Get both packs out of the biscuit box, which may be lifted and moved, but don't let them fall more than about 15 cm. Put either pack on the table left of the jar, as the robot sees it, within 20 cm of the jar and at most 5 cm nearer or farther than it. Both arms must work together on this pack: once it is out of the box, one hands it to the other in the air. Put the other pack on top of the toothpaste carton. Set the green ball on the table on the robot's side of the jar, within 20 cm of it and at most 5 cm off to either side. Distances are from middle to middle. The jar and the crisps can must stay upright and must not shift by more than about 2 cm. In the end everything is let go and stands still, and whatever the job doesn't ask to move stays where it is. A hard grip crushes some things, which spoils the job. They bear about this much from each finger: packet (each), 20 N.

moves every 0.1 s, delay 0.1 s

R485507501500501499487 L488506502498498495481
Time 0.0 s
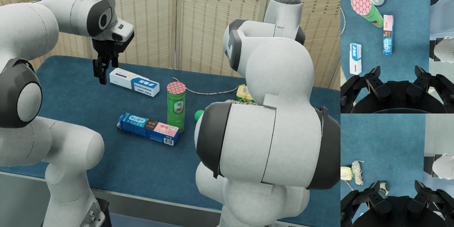C543 R571686457500600501473501404085e537602342 L451684489500600503469502405085e416603374

R470513503499501498487 L475513505496497489481
R449523505499501497490 L457522509494495482485
R442526506499502497500 L452526511493494480495
R439528507499502497500 L459522510494495482500
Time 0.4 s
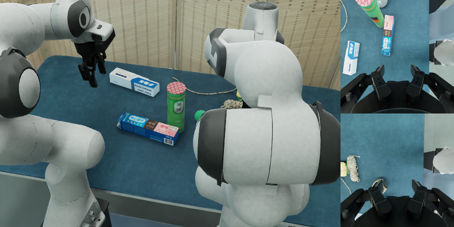C543 R556692457503600499472500404072e537602342 L439690491517598497475501403066e415602377

R440528508499502497500 L468517509496497486500
R440527508499503497500 L487507505498499493500
R440528507499503497500 L497502502
R440527509499502497500 L503498500
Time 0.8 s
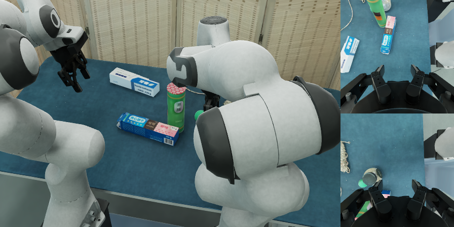C543 R531703460508600498469500405072e537599349 L428696494533594493479500402066e413599384

R440527510499502498500 L502498500
R443526514499502498500
R445526517499502497500
R451526525499502497500
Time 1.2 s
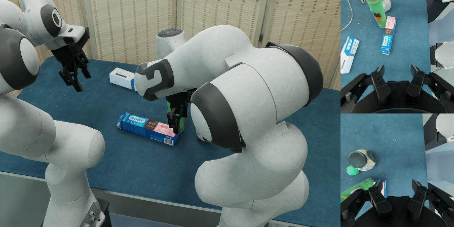C543 R507714463511599496467500406072e535596367 L429696494533594493479500402066e413599384

R454526530499502497500
R460525540499502497500
R463524545499502497500
R468523553498502497500
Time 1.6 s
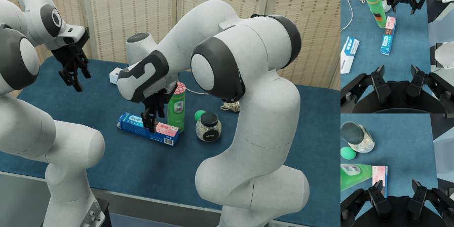C543 R488725476515599494464500407072e536598397 L429696494533594493479500402066e413599384

R471522556498502496500
R476518549499502497500
R480514539500502497500
R491505519
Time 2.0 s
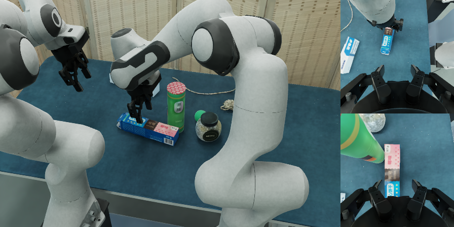C543 R477734496518598492461499408072e537610425 L429696494533594493479500402066e413599384

R497501506
R501499498
hold
hold
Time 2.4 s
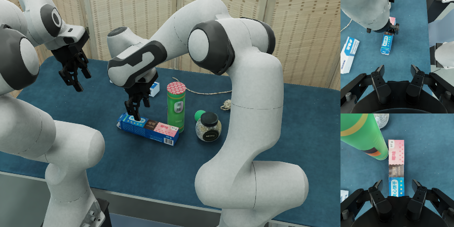C543 R476734499520598492461500408072e536614429 L429696494533594493479500402066e413599384

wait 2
R502511500
R504522499
R506535499
R507539499
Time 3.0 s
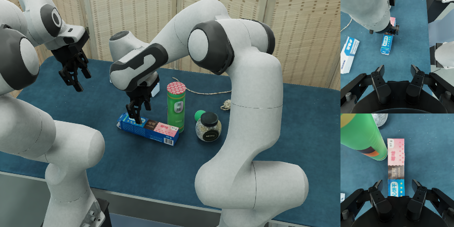C543 R477740498519598491461500408072e536615431 L429696494533594493479500402066e413599384

R506534499
R505528499
R503515500
R501508501
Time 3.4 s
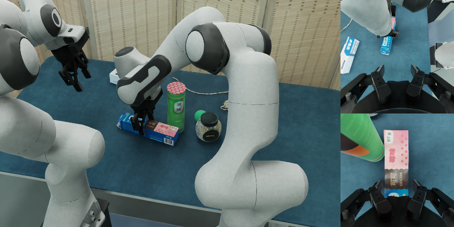C543 R480753497519598491461500408072e536620435 L429696494533594493479500402066e413599384

R500502501500499500467
R500501501500499500467
R500501501500500500470
R500500501500500500480
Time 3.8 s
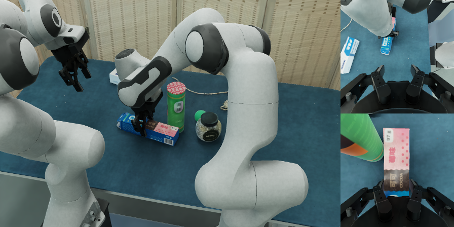C543 R480754497519598492461500408055e535621436 L429696494533594493479500402066e413599384

R500501501500500500489
R500501501500500500489
R498492496500500500489
R497484492
R504477476499498498490
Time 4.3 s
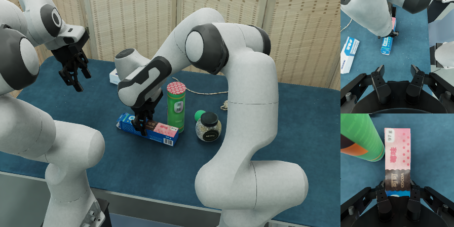C543 R479753497519598492461500408050e535619435 L429696494533594493479500402066e413599384

R514476464499497495490
R527484453498496493490
R533488451498496493490
R539490454497495492490
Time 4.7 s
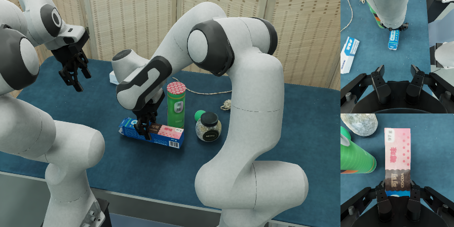C543 R486746482527596491466500406050e536610424 L429696494533594493479500402066e413599384

R542489460498495492490
R547490470498495492490
R552490476497495492490
R556490485497495492490
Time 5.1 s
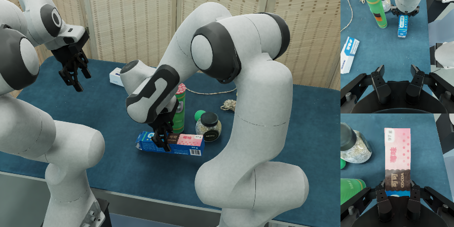C543 R504742468539592490473501404050e537602410 L429696494533594493479500402066e413599384

R557490490498495492490
R538490494497497488490
R520490496496498484490
R496489502496499481490
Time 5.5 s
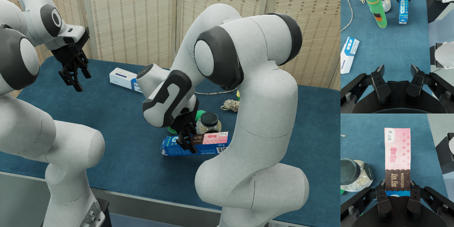C543 R524739463552584488479499402050e538599404 L429696494533594493479500402066e413599384

R490490504496499480490
R487490504496500479490
R484489505496500478490
R485490505497500482490
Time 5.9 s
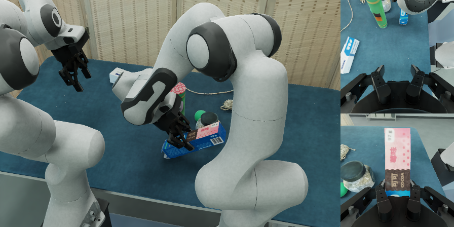C543 R520735464574565484480499402050e534606417 L429696494533594493479500402066e413599384

R488491505497501485490
R499493502499501493490
R506493500
R513492498
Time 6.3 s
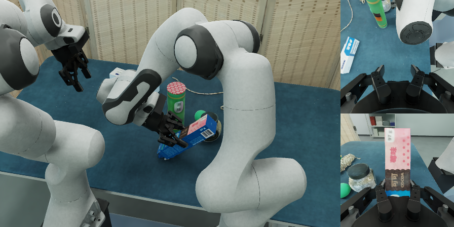C543 R517733465584551482479500402050e528613426 L429696494533594493479500402066e413599384

R516490497
R516492496
R517492495
R521494494
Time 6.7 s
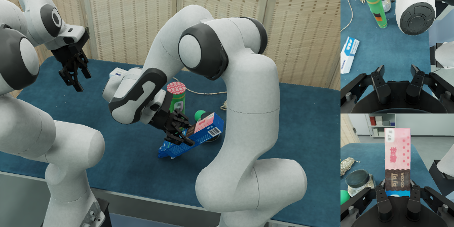C543 R522730464584552482479500402050e530610422 L429696494533594493479500402066e413599384

R524496494
R527498494
R528499494
R528498494
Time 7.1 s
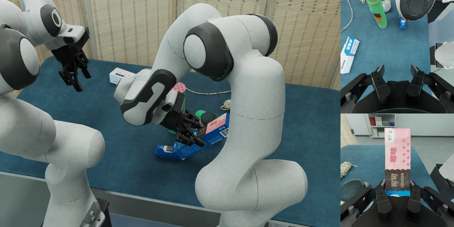C543 R532728462584552482479500402050e533606417 L429696494533594493479500402066e413599384

R528498494
R528498494
R527498494
R527499493
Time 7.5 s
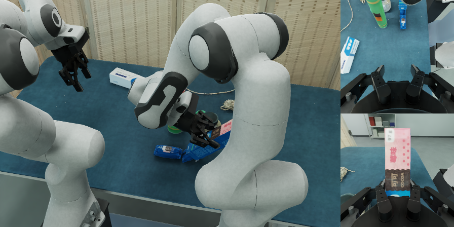C543 R543728460584552482479500402050e536602411 L429696494533594493479500402066e413599384

R528499494
R528495494
R527492494
R526485494
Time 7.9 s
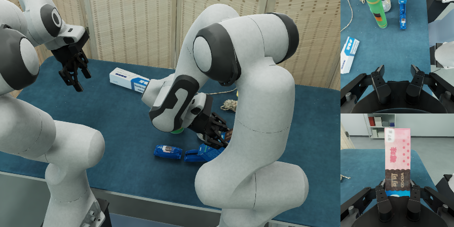C543 R554727457584552482479500402050e538599405 L429696494533594493479500402066e413599384

R525481494
R522482495
R517486496
R508494497
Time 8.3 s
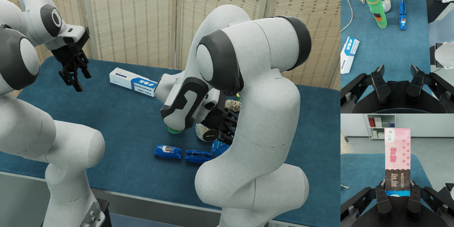C543 R564720456584552482479500402050e539596395 L429696494533594493479500402066e413599384

R503498499
hold
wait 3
R508508500502500506490 L512508495
R515517501503501513490 L525516490
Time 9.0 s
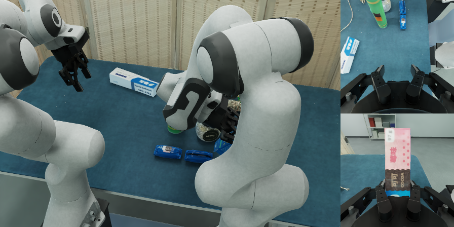C543 R565720455583553482479500402050e540596392 L429696494533594493479500402066e413599384

R527527502505502522490 L542527484
R531532503507503525490 L549531482501498500500
R531535504508503527490 L551533481
R530535503507502527490 L551533481
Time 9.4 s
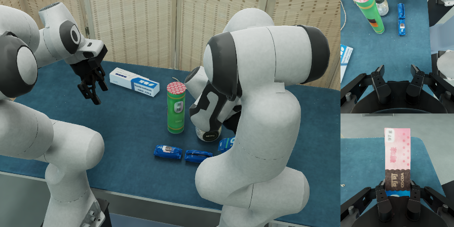C543 R575731457562577485475501403050e544595388 L445707487534594492480499402066e412599383

R529533505507502526490 L551532482
R528534505507502526490 L552532482
R521532504505502521490 L552533482
R516527504504501516490 L551533482501499500500
